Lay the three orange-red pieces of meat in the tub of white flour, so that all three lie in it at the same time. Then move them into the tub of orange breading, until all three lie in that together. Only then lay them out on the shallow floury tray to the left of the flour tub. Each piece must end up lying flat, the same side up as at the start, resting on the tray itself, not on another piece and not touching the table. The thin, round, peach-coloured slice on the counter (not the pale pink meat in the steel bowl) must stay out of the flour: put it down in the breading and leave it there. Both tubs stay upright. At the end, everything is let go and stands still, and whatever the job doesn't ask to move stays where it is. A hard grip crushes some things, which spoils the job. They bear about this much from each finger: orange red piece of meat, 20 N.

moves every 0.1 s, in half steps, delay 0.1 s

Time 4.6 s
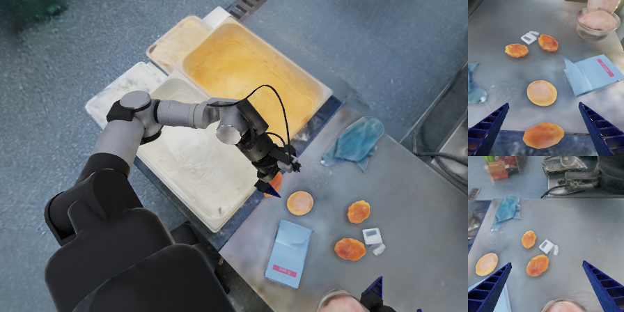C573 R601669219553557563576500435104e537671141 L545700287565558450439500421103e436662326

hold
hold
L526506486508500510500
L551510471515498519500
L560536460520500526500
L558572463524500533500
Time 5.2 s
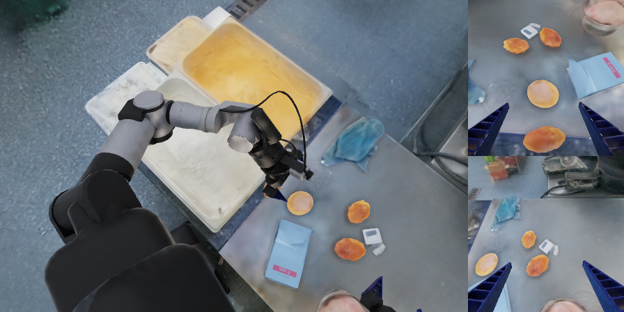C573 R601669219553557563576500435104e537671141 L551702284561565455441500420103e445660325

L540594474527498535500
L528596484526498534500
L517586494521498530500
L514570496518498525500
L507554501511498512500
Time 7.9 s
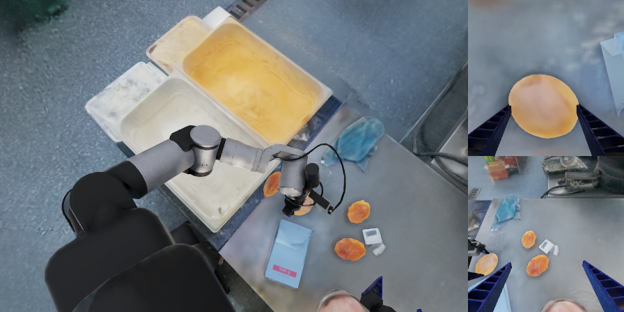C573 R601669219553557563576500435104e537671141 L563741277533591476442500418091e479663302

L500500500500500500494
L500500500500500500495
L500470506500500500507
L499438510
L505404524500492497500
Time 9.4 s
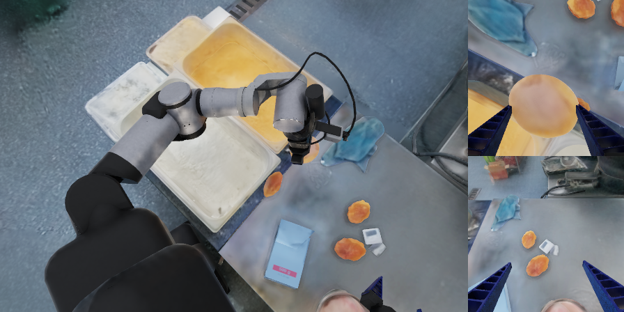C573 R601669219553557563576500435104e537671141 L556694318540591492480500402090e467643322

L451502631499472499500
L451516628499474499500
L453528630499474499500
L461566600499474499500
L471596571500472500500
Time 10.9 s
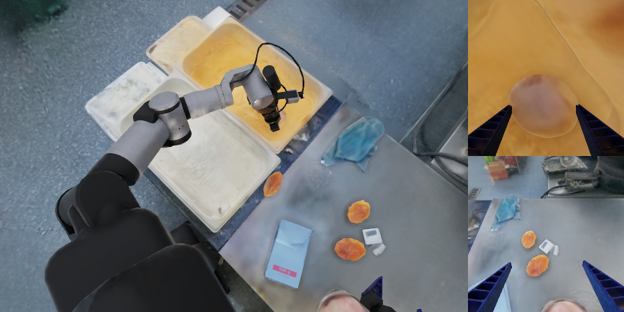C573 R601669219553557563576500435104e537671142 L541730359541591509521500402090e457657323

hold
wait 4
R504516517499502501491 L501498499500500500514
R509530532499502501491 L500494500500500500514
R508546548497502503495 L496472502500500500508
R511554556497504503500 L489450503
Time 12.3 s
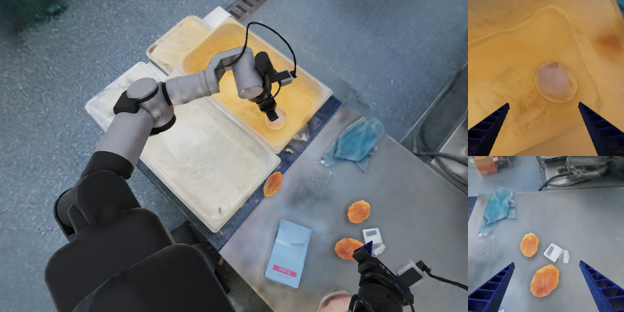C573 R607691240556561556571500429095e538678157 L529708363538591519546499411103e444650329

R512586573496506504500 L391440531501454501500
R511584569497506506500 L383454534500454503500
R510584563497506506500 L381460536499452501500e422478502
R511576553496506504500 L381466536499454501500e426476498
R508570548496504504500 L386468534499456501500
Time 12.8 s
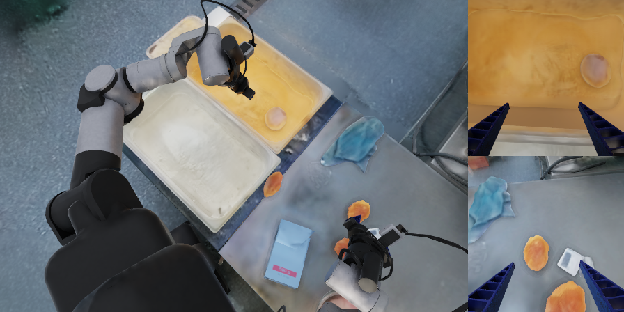C573 R611712258557564551567500425095e536682173 L500694372525591533580499441103e424642333

R509560541497504503500 L397472531500460503500
R507554534497504503500 L408476527500464503500
R506542527 L425482521499472501500
R502536521497502503500 L434484519500476503500
R501520511 L462492509500486503500e478472494
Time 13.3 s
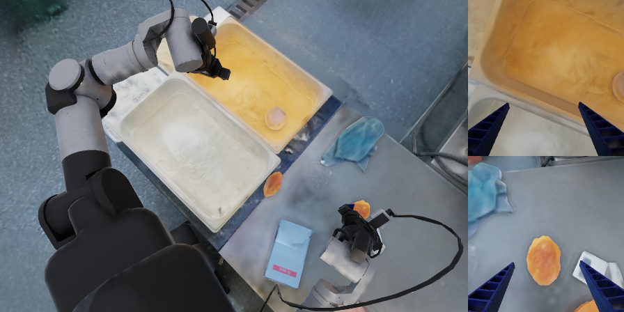C573 R613725267557566548564500423095e535683183 L477687380513591539595499470103e410634331

R497506506 L486500501e489480498
L494504500
L496504499
hold
hold
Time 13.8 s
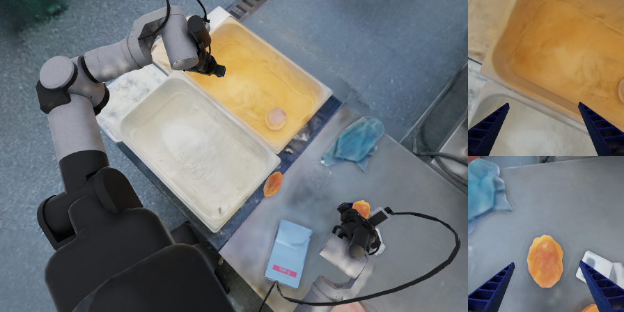C573 R613727268557567547564500423095e535682185 L474687380511591539596500473103e408631331

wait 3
R506516505500500500495
R509532511500500500495
R509542511500500500494
R511544512500500500494
R510542509499500501494
R510536507499500501494e512486511
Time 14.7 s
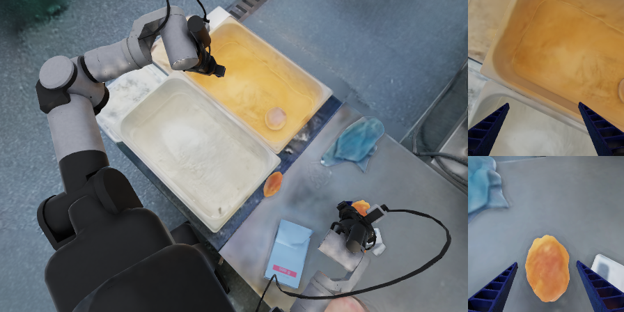C573 R616736271557567548564500423086e535682188 L473687380511591539596500474103e408631330

R507524504500500500494e513488504
R508518500499500499494
R503510500500500500494
R500502500500500500494
R500500500500500500494
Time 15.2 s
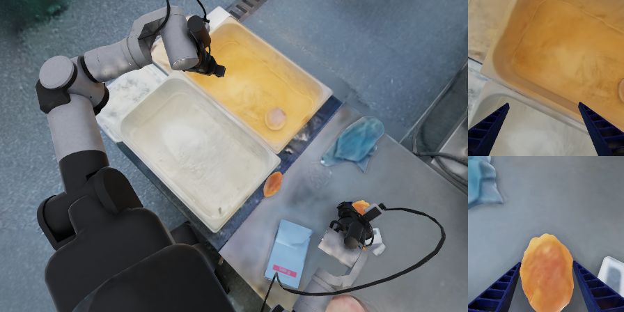C573 R617740272558567548564500423075e537680190 L473687380510591539596500474103e408631330

R500500500500500500494
R499500501500500500494
R499500501500500500494
R500500500500500500494
R500500500500500500494
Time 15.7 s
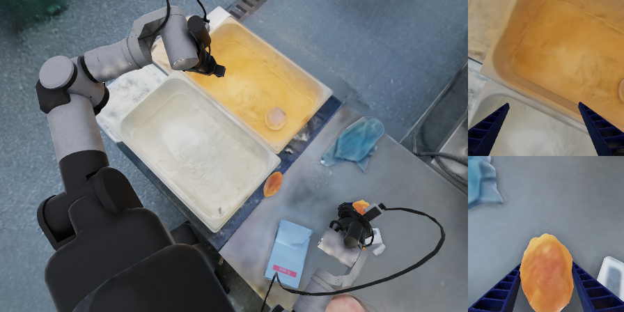C573 R617740272558567548564500423068e537680190 L473687380510591539596500474103e408631330

R500500500500500500495
R500500500500500500507
R496472502
R492442503
R483410509501490499500
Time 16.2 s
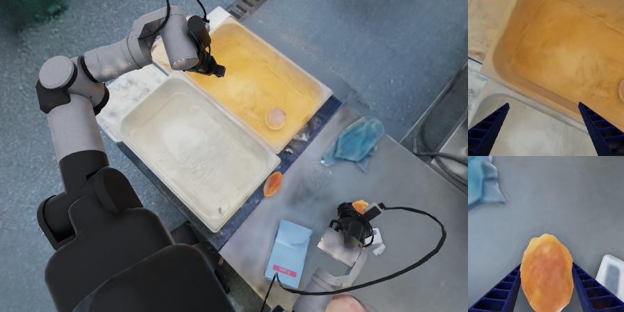C573 R616737272557567547564500423067e537680189 L473687380510591539596500474103e408631330

R472396513500482500500
R461382519501476499500
R450372525501472499500
R431386532501472499500
R416400540501474499500
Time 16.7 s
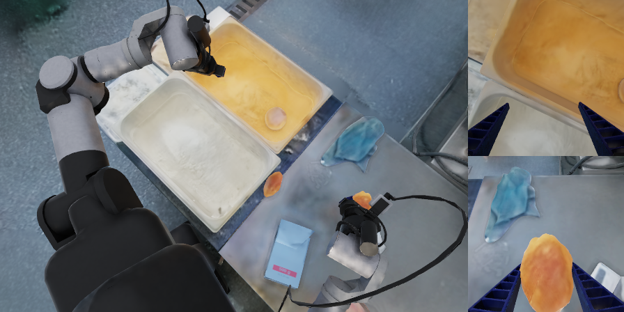C573 R606714276547569555576500435067e542676185 L473687380510591539596500474103e408631330

R396430543501472499500
R386448548501472499500
R375476549500472500500
R375484552500472500500
R372494549497472500500
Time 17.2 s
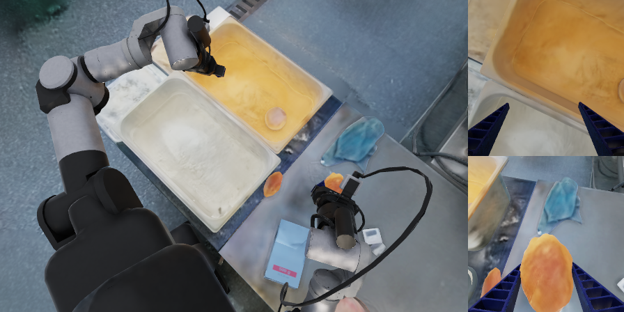C573 R575698288530569566591501458067e542675189 L473687380510591539596500474103e408631330

R374494550499470499500
R374496550500470500500
R372496549500472500500
R372496549500472500500e495486538
R375496549500472500500e501476541
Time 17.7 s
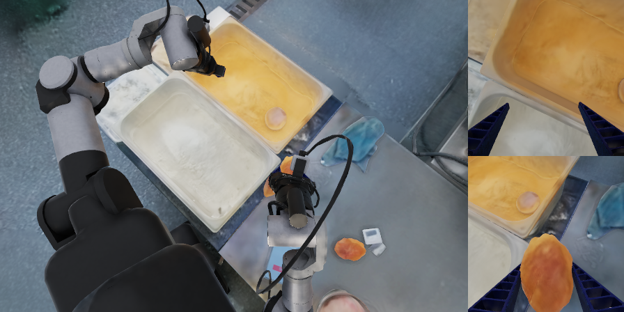C573 R541697301512570570598501483067e536676199 L473687380510591539596500474103e408631330

R379500547499472499500
R374504547499472499500
R376518547499472499500
R381530546499472499500e487472547
R406562536499474499500e499476528
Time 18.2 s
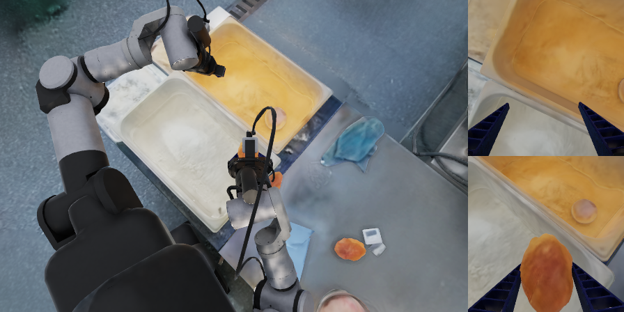C573 R507699314493571571600501509067e531673211 L473687380510591539596500474103e408631330

R429588528498474496500
R457600515496478499500
R472594507496482502500
R493582502497490500500e506496500
R492568500e509492502
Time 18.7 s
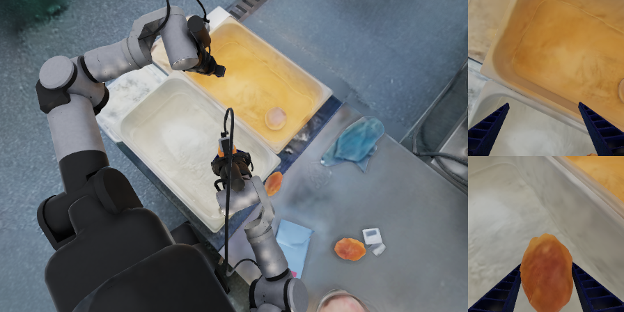C573 R492721320479571567596501529067e528673214 L473687380510591539596500474103e408631330

R504550501
R503538500
R500518500
R501506499e506492503
Re507490504
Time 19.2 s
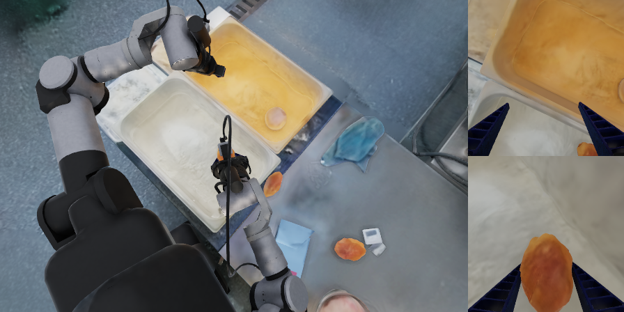C573 R492731320478572566595501530067e528673214 L473687380510591539596500474103e408631330

R504500501
hold
R504500501
hold
R501496501500500500534
R503492500500500500534
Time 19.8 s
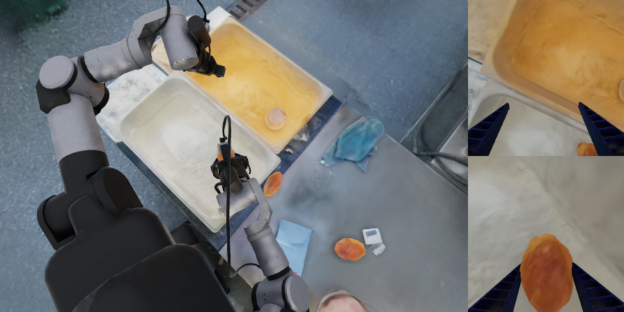C573 R492731320478572566595501530073e530671214 L473687380510591539596500474103e408631330

R504468498500500500520
R506444497e530462508
R514410494499516499500e533450517
R525392485494532495500
R548394465493538496500
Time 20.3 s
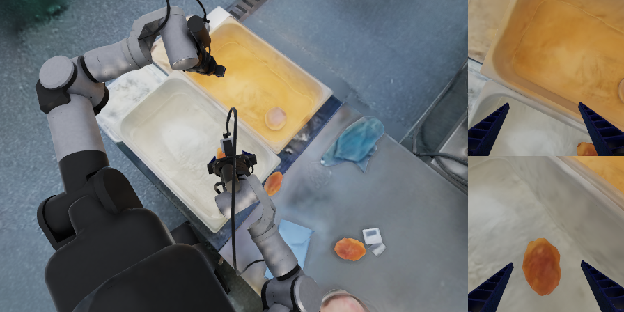C573 R495717318486574566598501520099e535665215 L473687380510591539596500474103e408631330

R577412445491542498500
R600446431491544498500
R605468425493544499500e548478459
R612488418490546502500e546484450
R611492419490544502500
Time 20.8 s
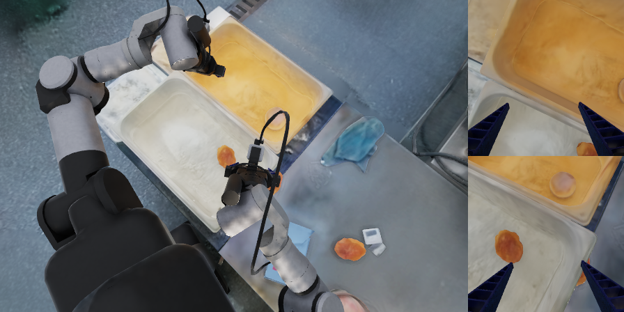C573 R519702301513580559598500478099e544658211 L473687380510591539596500474103e408631330

R611498419492546503500
R611500419492546503500
R611502417492546506500
R611500417492546506500e535472440
R613500416492546506500e534464442
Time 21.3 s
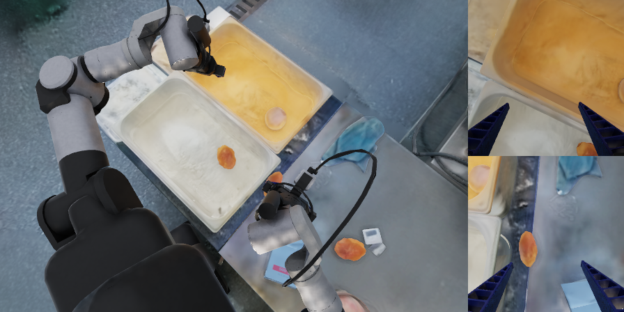C573 R549701279532585542579500439099e552656197 L473687380510591539596500474103e408631330

R616498419492546506500
R613506416493548510500
R613512416495548509500
R611530417495550509500e513478453
R606544418493550510500e511480461
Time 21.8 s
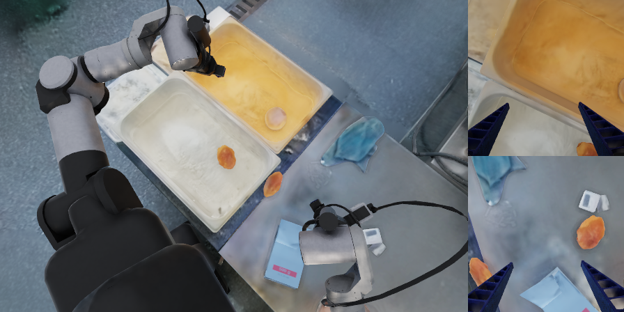C573 R578703258539590521546501411099e558651183 L473687380510591539596500474103e408631330

R597560426495544509500
R582572436498542509500
R562574446498536509500
R548568459498532509500
R533558473497526506500
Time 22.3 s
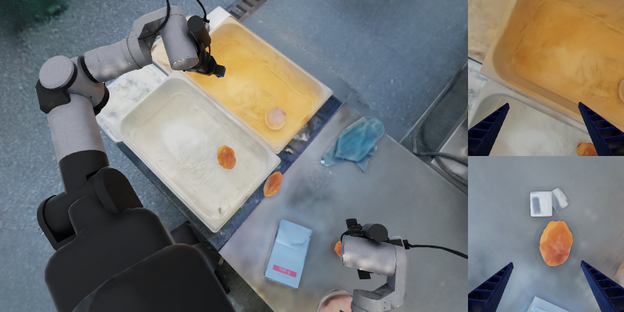C573 R600719242537593505511501401099e558651178 L473687380510591539596500474103e408631330

R526548477499520504500
R511528488500510503500
R502510491
hold
hold
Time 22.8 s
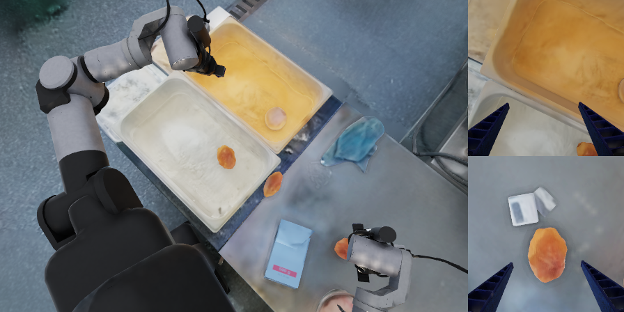C573 R604726238534594500499500400099e557654180 L473687380510591539596500474103e408631330

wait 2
R500518500500500500495
R500534500500500500495
R497546497497500500494
R498548496497500500494
R500544497499500501494
R501538496499500501494
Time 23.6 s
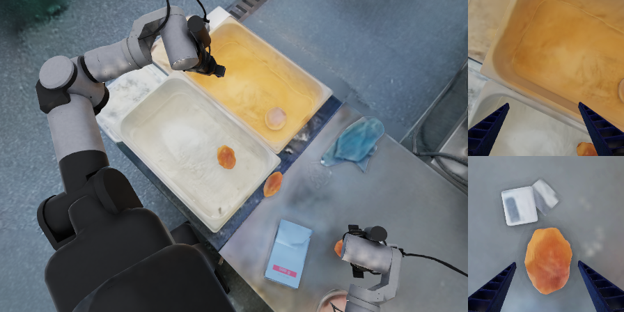C573 R604735238535594500499500400090e556657181 L473687380510591539596500474103e408631330

R503528497499500501494
R500520497499500501494
R500510497500500500494
R499506499500498500494
R500502500500498500494
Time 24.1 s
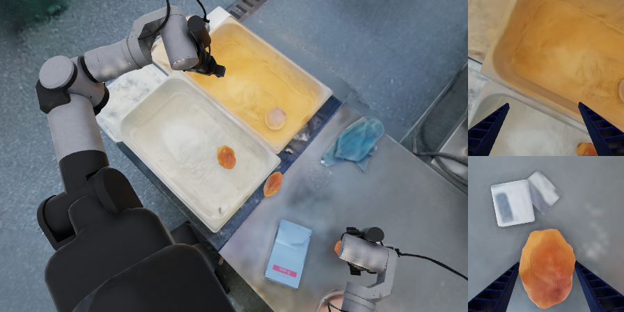C573 R605740238534594500499500400079e555659183 L473687380510591539596500474103e408631330

R500500500497500500494
R499500499497500500494
R500500500500500500494
R500500500500500500494
R501500499500500500495
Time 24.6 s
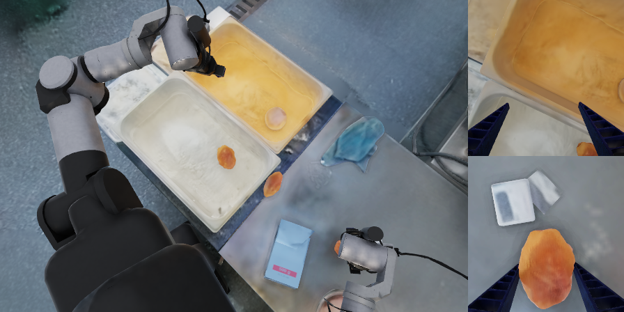C573 R605740238534594500500500400073e555659183 L473687380510591539596500474103e408631330

R500500500500500500507
R500500500
R496470502
R492440503
R481406518503478500500
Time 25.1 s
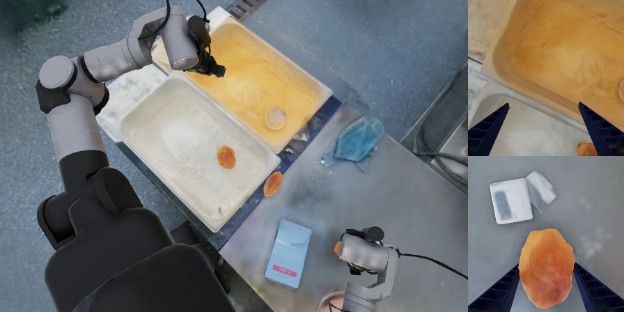C573 R604737237534594499499499400072e555658182 L473687380510591539596500474103e408631330

R466390526503458500500
R452380535503448497500
R440376540501444499500
R419394548501442499500
R404414556504442498500
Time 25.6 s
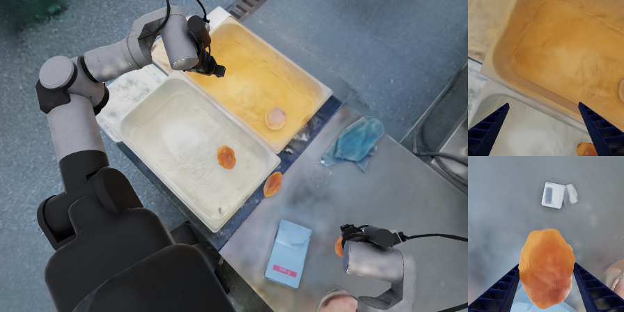C573 R591709244531594512539499408072e560647176 L473687380510591539596500474103e408631330

R383444561503442500500
R381460563501442499500
R370482566500440500500
R372494564501442499500e498482550
R370500563500442500500e496480555
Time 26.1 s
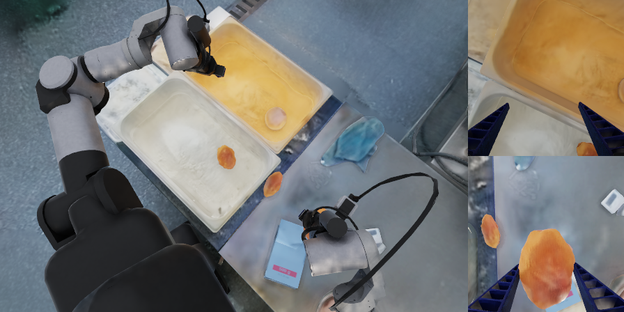C573 R561698260520594527581500441072e560644184 L473687380510591539596500474103e408631330

R374498561500442500500
R370498563500442500500
R369498562501442499500
R369498562501442501500
R373500560500442500500e462486581
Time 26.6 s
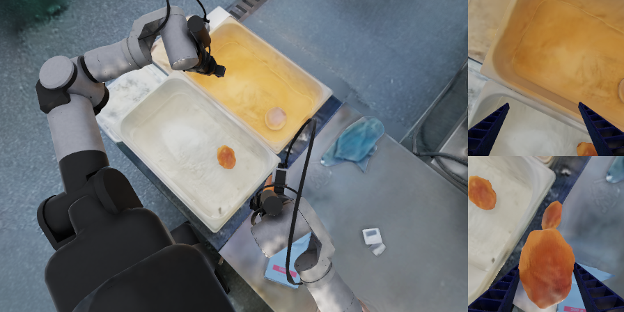C573 R526698276503594534600500492072e555643202 L473687380510591539596500474103e408631330

R376508560500444500500e453488582
R377516559500444500500
R396550549500446500500
R414580541500448500500
R458600519497454500500
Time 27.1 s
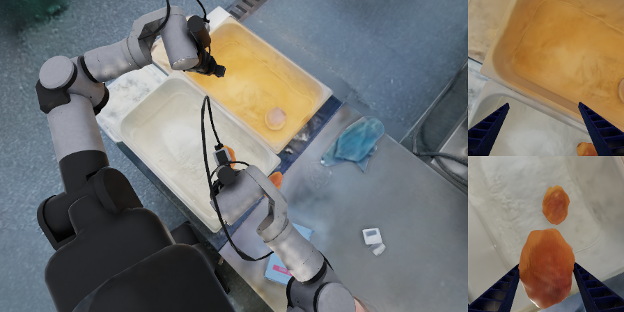C573 R495705291485594531589500545072e543644220 L473687380510591539596500474103e408631330

R489602503497460500500
R504590498497478500500
R497574497499488501500
R499554499
R499540499e497506500
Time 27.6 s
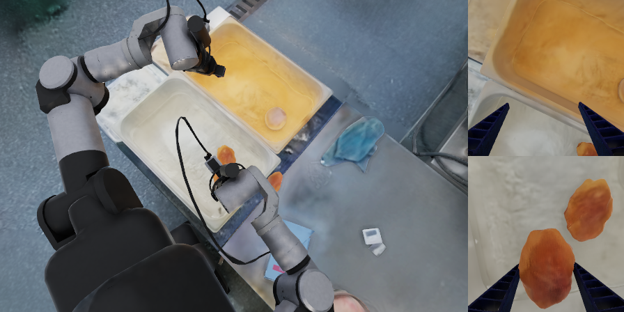C573 R492727292477594525575500567072e538653221 L473687380510591539596500474103e408631330

R497518500e500496503
R500504500
hold
hold
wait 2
R500496500500500500514
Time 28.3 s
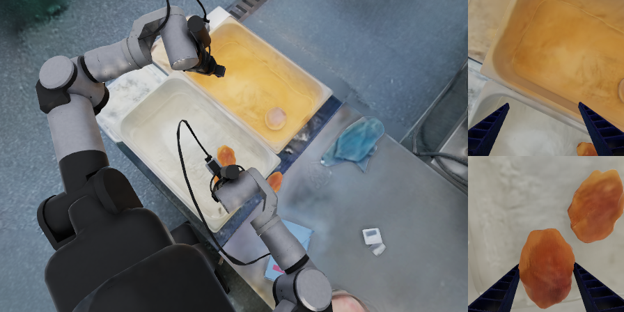C573 R492731292477594525575500567072e538653221 L473687380510591539596500474103e408631330

R500494500500500500514
R501468499501502501508
R504444498501504501500
R513412501504510504500
R521392500507516507500
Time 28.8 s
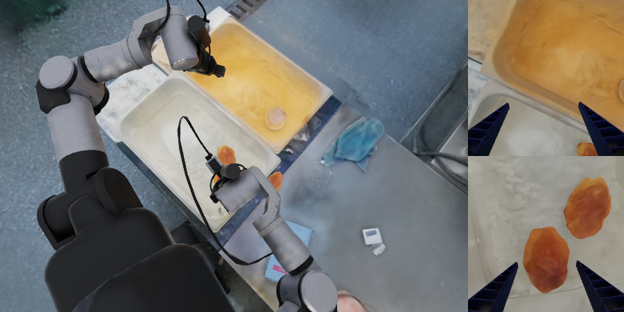C573 R493723292477594526577501564086e540650220 L473687380510591539596500474103e408631330

R547386496512524508500
R565388488515532511500
R597420477518540513500
R616452467522544514500
R628486462522546512500
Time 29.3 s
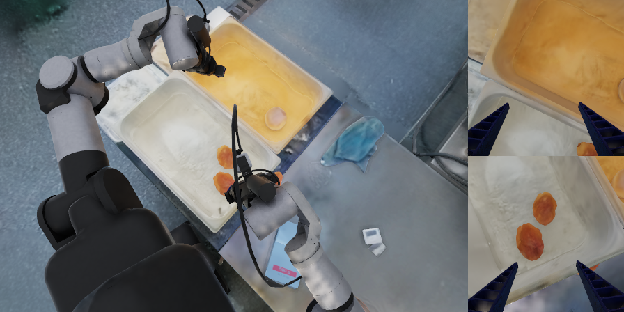C573 R511698289478587544592503539086e553643204 L473687380510591539596500474103e408631330

R626500463523546510500
R616532467526550507500
R605554476529552504500
R549586490522540506500
R509602508516532503500e448606474
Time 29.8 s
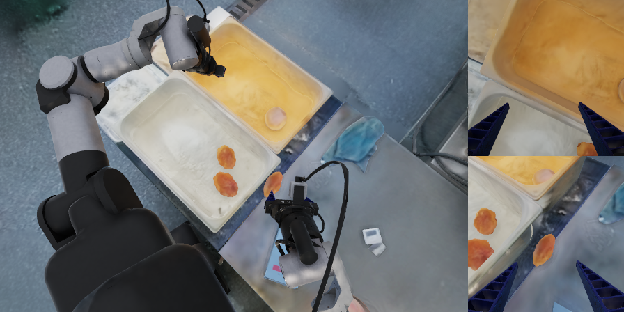C573 R542704283500571570600505495086e558653174 L473687380510591539596500474103e408631330

R482598514509518502500e448596498
R484586512503510503500
R489564512
R488550508
R496526504
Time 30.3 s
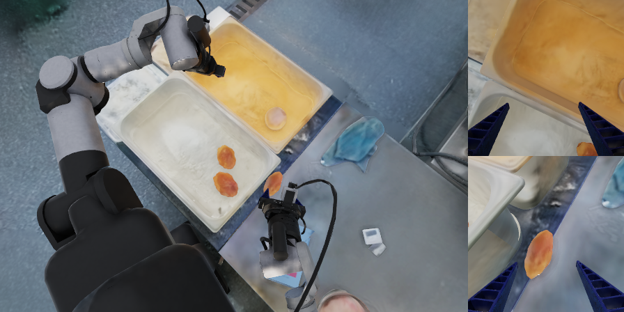C573 R541724286509567574598507482086e548671172 L473687380510591539596500474103e408631330

R499510499
hold
hold
R489514509504498498495
R478526515506496497495
R477538514503496497494
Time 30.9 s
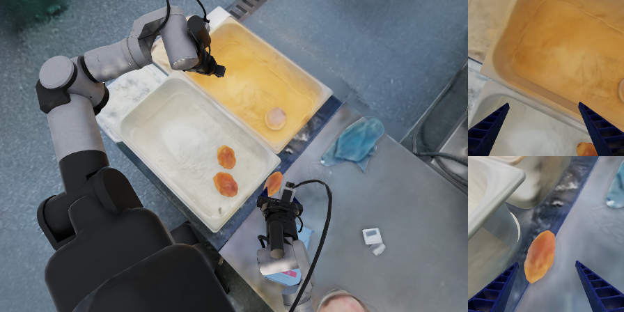C573 R539728288509565575598506483083e546673173 L473687380510591539596500474103e408631330

R488536516503496497494
R495536514
R499534516
R502530515
R504526514
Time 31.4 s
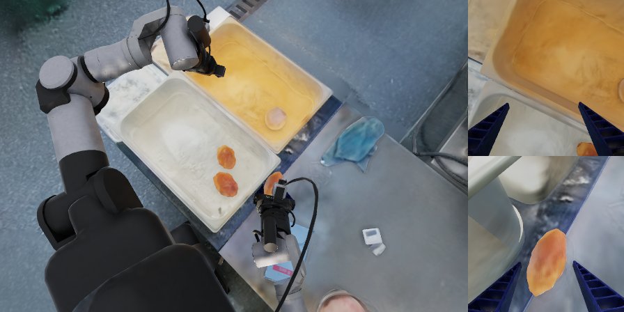C573 R537736293508564577599505485076e542678176 L473687380510591539596500474103e408631330

R503514508
R500504503
hold
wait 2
R500506503500500500495
R499510504499500501495
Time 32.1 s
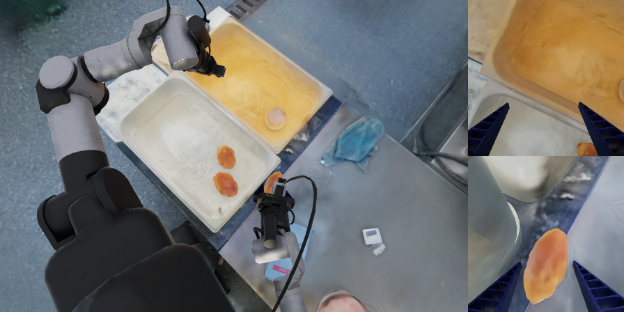C573 R537739294508564577599505485076e541678178 L473687380510591539596500474103e408631330

R500506503499500501494
R500500500500500500494
R500500500500500500494
R499500499500500500494
R499502499500500500494
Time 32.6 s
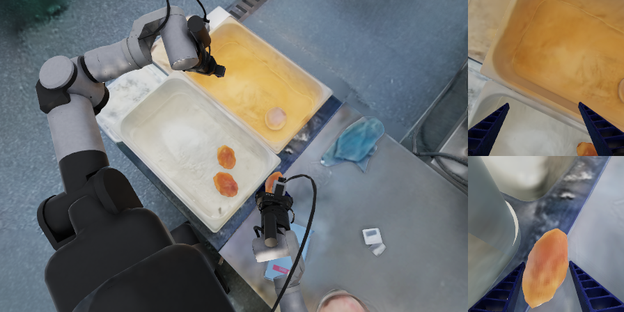C573 R537740295508564576599505485064e541679179 L473687380510591539596500474103e408631330

R499502499500500500494
R500500500500500500494
R500500500500500500494
R501500499500500500494
R501500499500500500494
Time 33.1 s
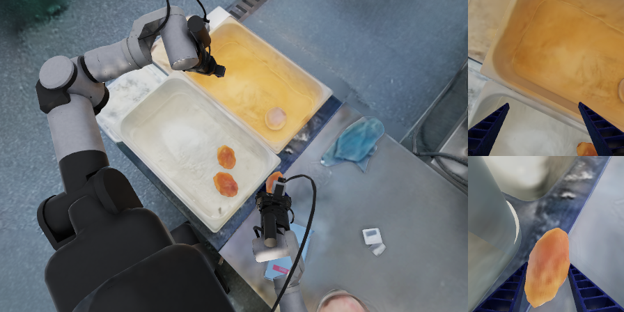C573 R537740295508564576599505486056e541679179 L473687380510591539596500474103e408631330

R500500500500500500494
R500500500500500500495
R507480490500500500507
R513460480
R524428476
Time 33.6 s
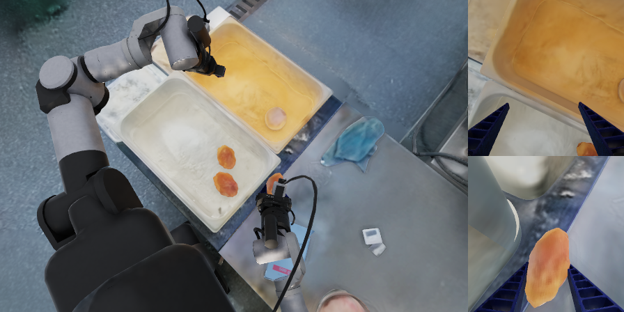C573 R538738292508565576599505486054e542677177 L473687380510591539596500474103e408631330

R527406473
R522380479
R511362485503496500500
R486356504503482497500
R471362514501472496500e535436521
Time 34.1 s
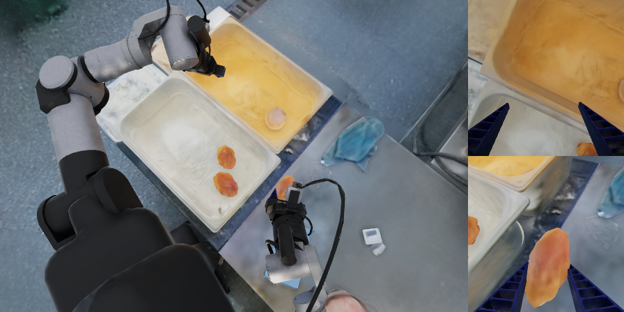C573 R541712286505566575599506488054e552665172 L473687380510591539596500474103e408631330

R425404526503470497500e514474545
R388444534503472497500
R357478533501470499500
R360490532501472499500
R360500530499472499500
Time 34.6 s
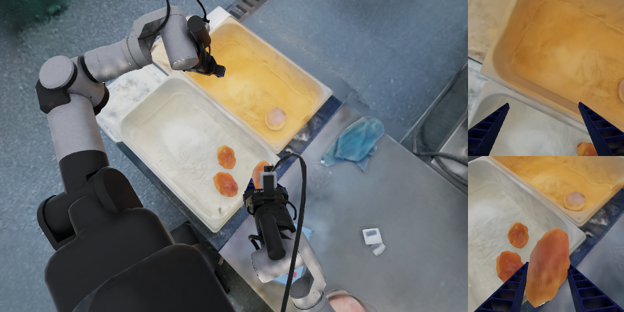C573 R516695292487565575599504514054e554659186 L473687380510591539596500474103e408631330

R361500531500474497500
R369518535500470497500e452526580
R372536538500464497500e446526572
R400568542499464499500
R421592542499462499500
